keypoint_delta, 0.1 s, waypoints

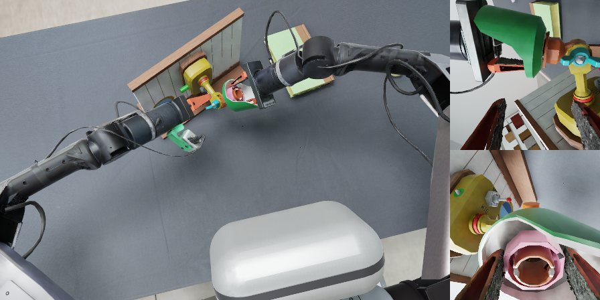R 29 796 357, -66 75 -2, 36 29 -89, 44. L -57 751 325, 70 43 57, -55 83 5, 51. Camera 1029, 0 96 27, 100 0 0

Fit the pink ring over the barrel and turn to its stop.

R500500500498498505502501495 L500499500503497501498505501
